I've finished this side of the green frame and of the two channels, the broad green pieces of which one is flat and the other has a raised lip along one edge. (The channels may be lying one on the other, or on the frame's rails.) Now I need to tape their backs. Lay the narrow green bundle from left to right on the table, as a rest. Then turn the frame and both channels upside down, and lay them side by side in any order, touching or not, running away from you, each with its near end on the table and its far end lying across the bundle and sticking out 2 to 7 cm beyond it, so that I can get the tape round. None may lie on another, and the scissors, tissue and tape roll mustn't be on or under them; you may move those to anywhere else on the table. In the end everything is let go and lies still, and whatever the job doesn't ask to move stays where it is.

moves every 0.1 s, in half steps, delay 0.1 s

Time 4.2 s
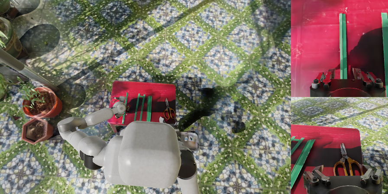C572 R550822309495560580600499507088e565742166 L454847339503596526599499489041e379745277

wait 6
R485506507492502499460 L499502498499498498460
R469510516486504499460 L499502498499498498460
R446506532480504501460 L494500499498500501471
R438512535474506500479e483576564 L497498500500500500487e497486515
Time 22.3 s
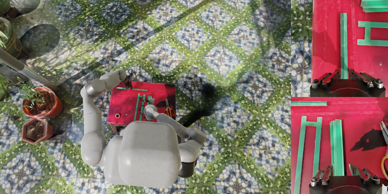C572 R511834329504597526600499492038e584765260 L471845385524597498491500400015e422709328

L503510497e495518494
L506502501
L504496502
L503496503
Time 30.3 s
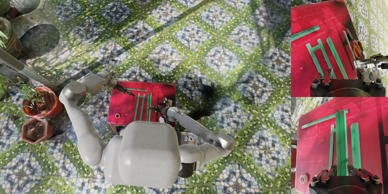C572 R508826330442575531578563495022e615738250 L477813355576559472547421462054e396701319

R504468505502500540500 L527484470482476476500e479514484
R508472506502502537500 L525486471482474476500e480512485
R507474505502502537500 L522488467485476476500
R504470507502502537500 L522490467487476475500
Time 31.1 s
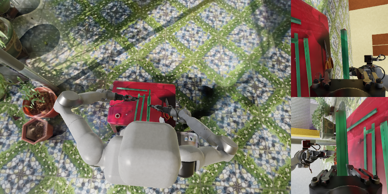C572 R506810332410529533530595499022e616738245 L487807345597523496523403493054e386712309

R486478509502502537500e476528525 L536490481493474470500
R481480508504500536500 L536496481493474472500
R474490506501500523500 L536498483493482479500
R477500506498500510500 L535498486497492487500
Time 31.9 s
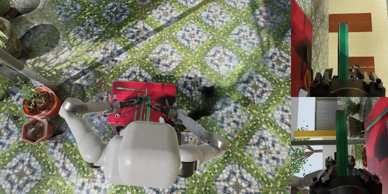C572 R500804334406501534502600500022e610746249 L499805341599500516500400500054e387725305

L519498497
L519498497
L517498496
L510500497e498508494
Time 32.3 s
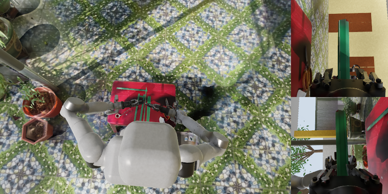C572 R499804334406501534501600500022e610745251 L502805341599500516500400500054e388726306

Re503494510 L504500499e496508493
Re502494509
hold
hold
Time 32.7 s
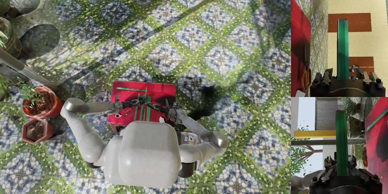C572 R500804334406501534501600500022e610745252 L503805341599499516499400500054e388727305

hold
hold
hold
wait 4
L500498500499498498460
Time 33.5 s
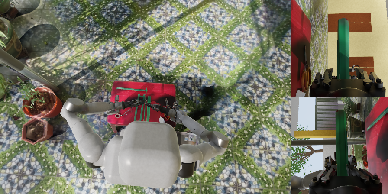C572 R500804334406501534501600500022e610745252 L503805340599499516499400500054e388727305

L500498500499498498460
L500498500500500500460
L503498500500500500476
L500500500500500500479
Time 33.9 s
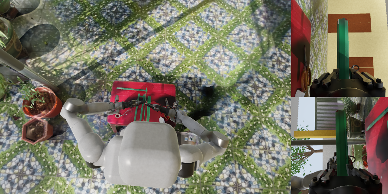C572 R500804334406501534502600500022e610745252 L503805340599499517499400500022e388727305

L500500500500500500479
L500500500500500500479
R500498500501502502526
R500498500503502503526
R512502498501500502520 L483500501
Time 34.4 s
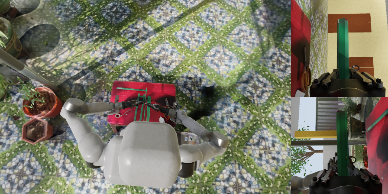C572 R500803334406500534501600501035e611744252 L503805340599499517499400500022e387726305

R526506497500500500505 L467500504
R530508496500500490500 L453510513501498514490
R529512497499500480500 L453518518503498526490
R520510496499500470500e534450498 L457516523503500532490
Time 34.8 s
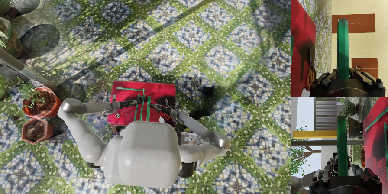C572 R504805333406505534505600500047e613742251 L496807342598506517506400500022e384723303

R516510497499500464500e536446496 L462520523504500536490
R508512491498498463500 L464520525505500537490e466452484
R502514490496500464500 L465518524505500537490e469458481
R501516492499500464500 L468516527504500536490
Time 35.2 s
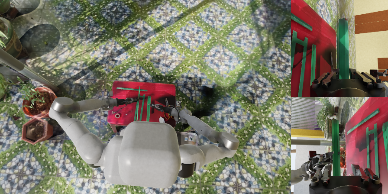C572 R508810332411530534531595498047e619733250 L487813347593532518533406498022e378713302

R498516491499498464500 L470514527505500535490
R496518493498498463500 L468518524505500537490
R495516494498500463500 L464522522503500539490
R494516492498500463500 L466518525505502537490
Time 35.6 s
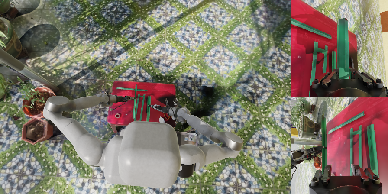C572 R509816331425558533560580495047e621728251 L479819353578559520561421495022e375705301

R492516491498498466500 L466520525505500537490e500482503
R488516495498498466500 L469522523505500537490e504488505
R488518495498498463500 L472518523505502535490
R486516493499498464500 L472520526505502537490
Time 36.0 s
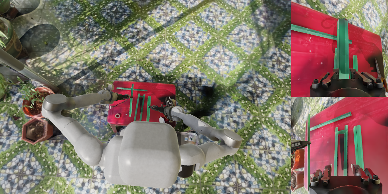C572 R510821330442575531578563494047e619729255 L471824357561576522578438494022e376701302

R486516493498500466500 L472522526505502537490
R489520493496500464500 L474526522505502537490
R486518496498498466500e452550545 L472530523505500537490
R489520496498498463500e445552546 L475534520505500537490e541514534
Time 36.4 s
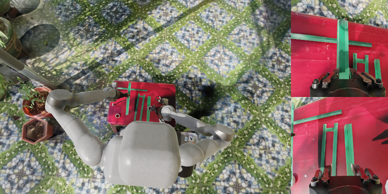C572 R509826329464589529592539493047e612736264 L464829362538589525592463492022e382699308

R491522495498500463500 L473536520503500539490e545520535
R491524495498500463500 L481540518504502536490
R495524497498500466500 L487540516504502533490
R493514498499500480500 L491528508502500522490
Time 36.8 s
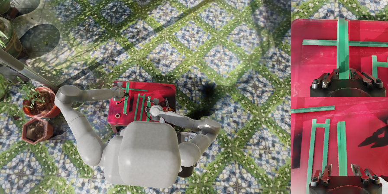C572 R509830327490596527599512493047e600745274 L458836366513595528599489491022e391702315

R496514501500500487500 L494528502500500510490
R500516500500500490500 L493528504499500506490
R496514498499500493500e480494529 L494530499499500506490
R500512500499502493500e486486533 L496524501
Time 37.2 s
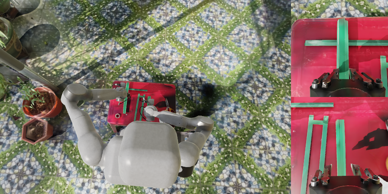C572 R508833327499597526600503494047e594748279 L457841367505596529600498491022e397705319

R498506501 L497520500e503520497
R497504500 L497518500
L502516499
Re501482520 L501516502
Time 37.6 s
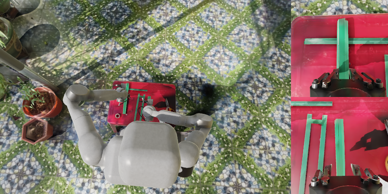C572 R508834327502597526600500493047e592746283 L456845367503596528600499491022e398708319

Re502476524 L506512501
L504508499
L506502501
L504502502
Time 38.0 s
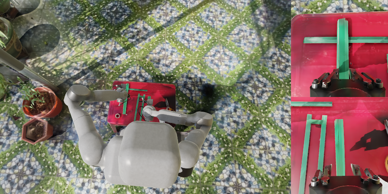C572 R508834327502597526600500493047e592744285 L456847367503596528600499491022e399709319

L504500502
hold
hold
hold
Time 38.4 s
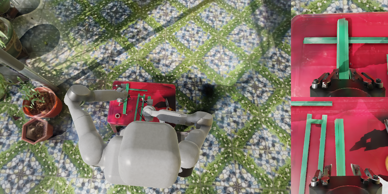C572 R508834327502597526600500493047e592744285 L456847367503596529600499491022e399709319

hold
hold
hold
R501514502 L500500500501500502531
R502528506499498498500 L500500500501500502531
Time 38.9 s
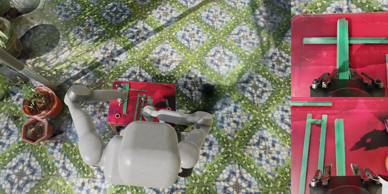C572 R508834327502597526600500493047e592744285 L456847367504596529600499491023e399709319

R504544507 L499486498500500500527
R504556507 L499472498500500500509
R506552501 L497450500499500496500
R506542498 L500438497498500488500
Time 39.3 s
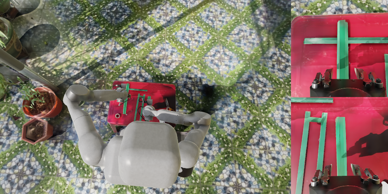C572 R508843329502597526600500494047e590745285 L456844367504596528600499491052e397707318

R502532499e494500505 L498436491499500477500
R502526499e495498507 L499440486498500473500e421476446
R503514500 L493462488497498481500e444490458
R501506502 L500468490499498483500
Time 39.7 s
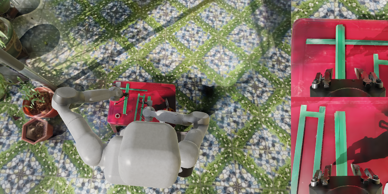C572 R508849328502597525600499494047e589746286 L456833365518595527598484491052e386701311

L499472483499500483500
L493472488500500484500
L497476490500500487500
L498484494499500493500
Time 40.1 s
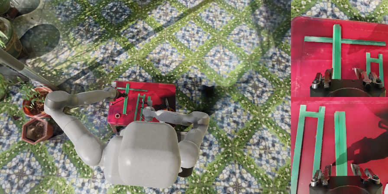C572 R508849329502597525600499494047e589746286 L456828362529592526596473491052e379699305

L498486494499500496500
Re502490509 L498486494499500496500
Re500488510 L498486494501498494500
L498486494501498494500
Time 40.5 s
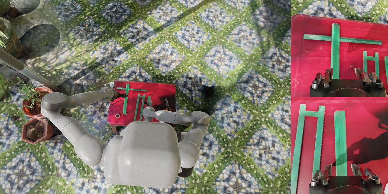C572 R508849328502597525600499494047e588746286 L455826360532591525595469491052e376698302

L498484491501500494500
L497488497
L499494498
hold
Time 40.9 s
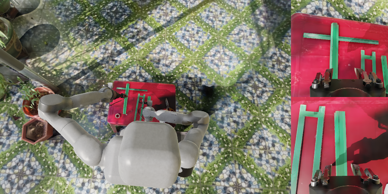C572 R508849329502597525600499494047e588745287 L455824359535590525594466492052e374698300

hold
L497498503
L497498503
hold
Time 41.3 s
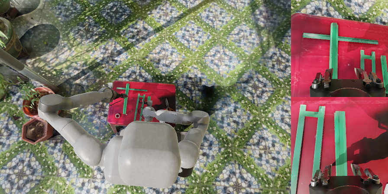C572 R508849329502597525600499494047e588745287 L455824358535590525594466492052e374698300

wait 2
R500500500500500500493
R500502500500500500493
R500502500500500500486
R502502499500500500486
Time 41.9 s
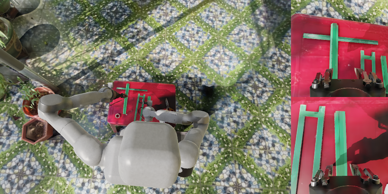C572 R508849329502597525600499494040e588745287 L455823359535590525594466491052e373697300

R502500499500500500486
R502500499500500500487
R500500500500500500491
R500500500500500500493
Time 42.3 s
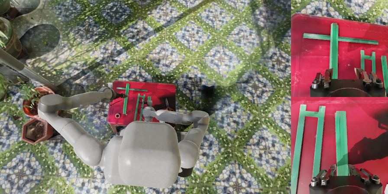C572 R508849329502597525600499494026e588745287 L455824359535590525594466492052e373697299

R501500502500500500493
R501486502500500500493 L511494494499500493500
R500472500 L522486489498500488500
R500462503502500509490 L528484484498500478500
R498464504503500516490 L534482482497500471500
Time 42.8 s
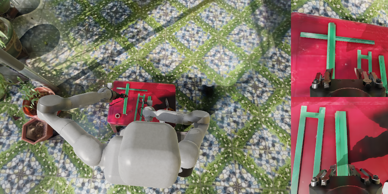C572 R508846328501597525600501494026e590744287 L458822357541588525591460491052e372697298

R501466502502500524490 L526486481495500473500
R496464501502500534490 L527484483495500473500
R501464502502502537490 L527482485495500473500
R502466499502500537504 L526484484495500473500
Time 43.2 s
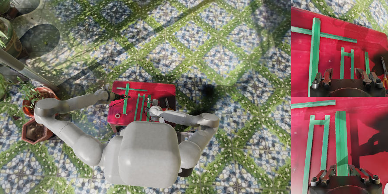C572 R507839329482594527598520494026e601738280 L465818354558578522581442492052e369699294

R500466500502500537500 L527484485498500473500e488522479
R504466502502502534490 L526486484497500471500e489526481
R504466502502502534490 L526486484495498473500
R501468502502500537490e535482442 L524488485495498473500
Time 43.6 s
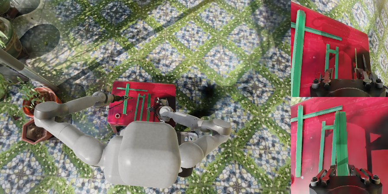C572 R506832330457586529589546494026e613732269 L471814350573565520568427493052e367703291

R505470503502500537490e529486445 L528486487497500471500
R509472505502502534504 L528490487495500473500
R509472505502502534500 L531488487495500473500
R507470505501502536490 L531488487497500471500
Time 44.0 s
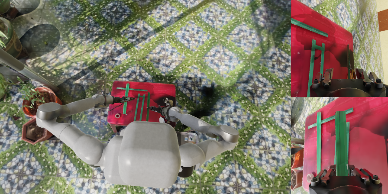C572 R505824330435570531573569496026e618728259 L477811347585549519551414495052e368707291

R511474507502502534490 L531490487498500473500
R512474508502502534504 L531492487497500474500
R511476507502502534500 L532490489495500473500
R510474510502502534490 L534492490495500473500e518550503
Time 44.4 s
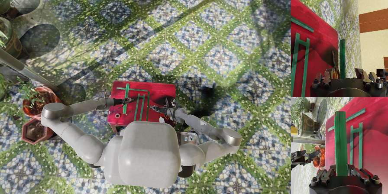C572 R505817331419549532551586497026e620728255 L484807344593532518533406497052e371713292

R508474506501502536490 L534494490497500471500e521554503
R504474507501502536504e488530492 L535494489497500471500
R498476507502502534500e481538495 L535498492495500473500
R495476509504502536490 L536498496495500473500
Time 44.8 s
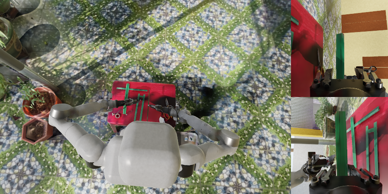C572 R506809332409526533527596499026e618732254 L491805342598512517513401498052e375722294

R491480508501500533490 L534502498496500480500
R488488507500500526504 L532504497498498488500
R491492508503502519500 L523502499499498493500
R490498503500502510490 L520500499
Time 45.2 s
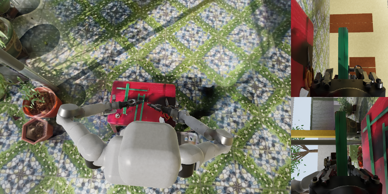C572 R503804333406505534505600501026e614738255 L497805341599501517501400500052e381729296

R491502502 L517500502
R490498503500500503504 L517498502
R488496505 L518498500
R488498505500500503490 L520498499e503514495
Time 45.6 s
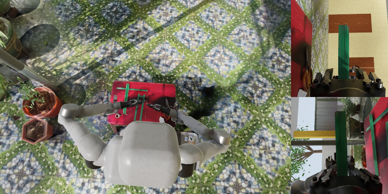C572 R502804333406502534502600501026e612741256 L500805341599500517500400500052e382731297

R490498503 L519500497e503514495
R494498502501500502504 L512498498
L506500498
R498500501501500502490
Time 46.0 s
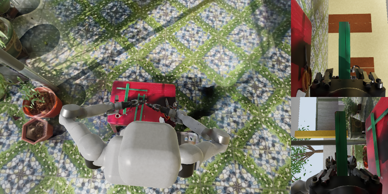C572 R500804333406501534501600501026e612741256 L502805341599500517500400500052e383732296

hold
R498500501500500500504
hold
R498500501500500500490
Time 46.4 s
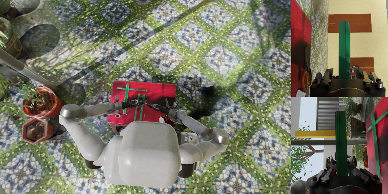C572 R500804334406500534501600501026e611742256 L503805340599499517499400500052e383732296

hold
R500500500500500500504
hold
R500500500500500500490
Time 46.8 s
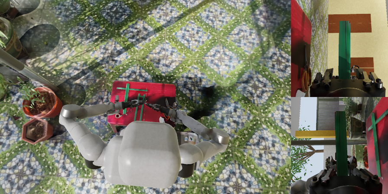C572 R500804334406500534501600501026e611742256 L503805340599499517499400500052e383733296

L501496502500500500460
R500500500500500500504 L501494502500500500460
L498494501500500500460
R500498500500500500490 L497498503500500500475
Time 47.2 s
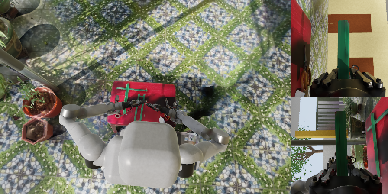C572 R500804334406501534501600501026e611742256 L503805340599499517499400501026e383733296

L497498503500500500475
R500498500500500500504 L498498501500500500475
hold
R500500500500500500490
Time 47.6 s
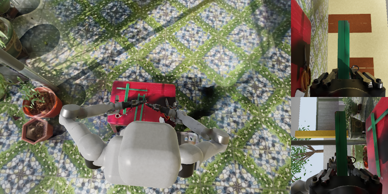C572 R500804334406500534501600501026e611742256 L503805340599499517499400501026e383732296

R500500500498500501540
R500500500498500501540
R514500499500500500540 L481502503
R526502497500500500530 L467502504
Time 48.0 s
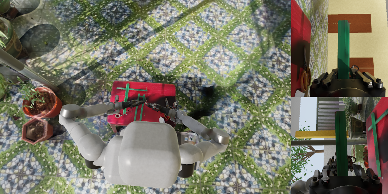C572 R500803334406500534500600501059e612742256 L503804341599499517499400501026e382732296

R541504497499500498518 L458514512501500514490
R546504496499500498509 L460522515503500526490
R540506498 L465520521504500533490
R527506498 L473522520504500536490
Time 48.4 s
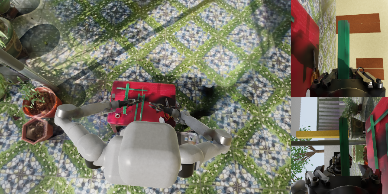C572 R507803333406500534500600501083e613739255 L495808344598511518512401500026e378727295

R514504499 L475522520505500537490
R507504499 L475524520505500537490e477468488
L477522522505500537490e481474490
Re502492512 L478520526505500537490
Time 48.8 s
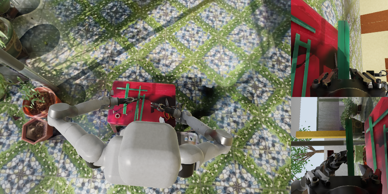C572 R510804333406500534500600501083e614738255 L488814348591538519539408497026e374719294

Re503490513 L479518525505502537490
L479520525505502537490
L478524523505500537490
L477524522505500537490
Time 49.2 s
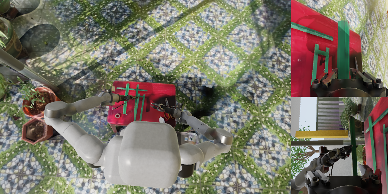C572 R510804333406500534501600501083e614738256 L482820354576561521563423495026e373714295

L481524521505500537490
L482524522505500537490e517502520
L483528520503502539490e523508525
L484528521504502536490
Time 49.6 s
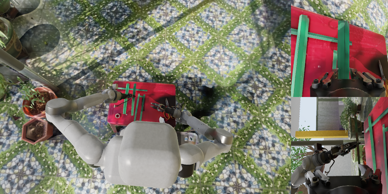C572 R510804333406500534501600500083e614737256 L475826359553582523585447493026e377712300

Re502492512 L485530520505502537490
Re502492512 L484532524506500539490
L485534520505500537490
L484538518503502539490
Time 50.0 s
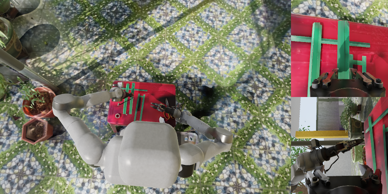C572 R510804333406500534501600501083e614737257 L471832363532591526595470492026e383713307

L484540516503502539490
L489540515505500535490e561534533
L494528508502500522490e536528515
L498526501500500510490
